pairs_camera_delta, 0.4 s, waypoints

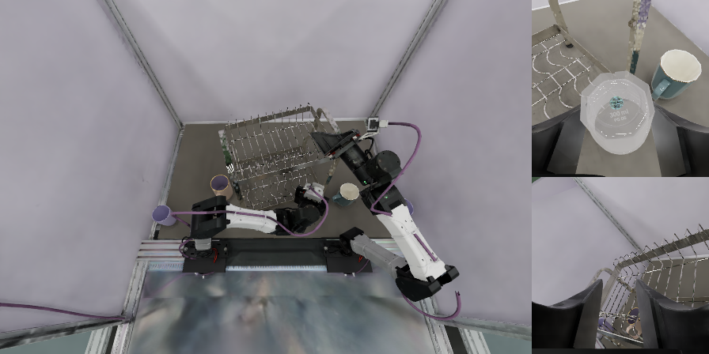R 158 -128 621, -56 -81 18, 52 -17 84, 41. L 199 72 850, 49 -65 58, 87 37 -31, 71. Camera 965, -3 -49 -87

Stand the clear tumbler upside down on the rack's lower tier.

R: position x=-1 y=+0 z=+1 rotation rx=+0.3 ry=-0.3 rz=-0.1 grip=+1 | L: position x=-9 y=+2 z=+19 rotation rx=+0.4 ry=-4.1 rz=+0.5 grip=-41
